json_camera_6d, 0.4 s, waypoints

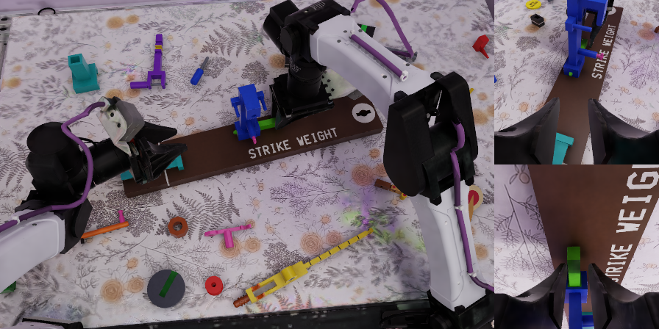R 66 -90 881, 1 43 90, 27 87 -41, 24. L -121 -42 757, 83 -45 33, 55 75 -36, 28. Camera 813, -1 -42 -91
{"right": {"position": [0.066, -0.090, 0.881], "rotation": [0.964, -0.246, 0.100, 0.265, 0.870, -0.415], "gripper": 0.024}, "left": {"position": [-0.121, -0.042, 0.757], "rotation": [0.080, -0.482, -0.872, 0.554, 0.749, -0.363], "gripper": 0.028}}

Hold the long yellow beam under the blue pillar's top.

{"right": {"position": [0.123, -0.058, 0.716], "rotation": [0.792, -0.513, 0.331, 0.607, 0.722, -0.333], "gripper": 0.024}, "left": {"position": [-0.121, -0.042, 0.757], "rotation": [0.080, -0.483, -0.872, 0.553, 0.749, -0.364], "gripper": 0.029}}
